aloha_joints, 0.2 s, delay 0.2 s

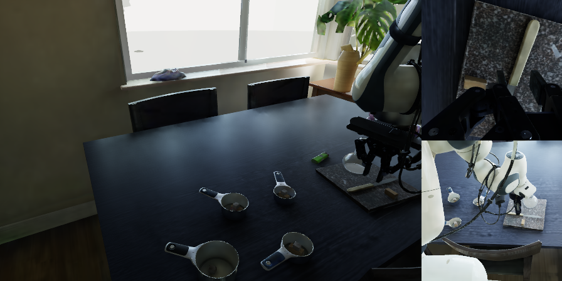R joints 4 37 -19 -125 32 159 43, 512 -176 68, 2 -1 -100, 100 10 2, 32. Camera 186 513 483, 79 -42 -45, -47 -88 0
[0.078, 0.649, -0.338, -2.187, 0.564, 2.779, 0.746, 0.36]

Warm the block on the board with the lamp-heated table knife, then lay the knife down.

[0.113, 0.731, -0.364, -2.101, 0.626, 2.723, 0.979, 0.36]
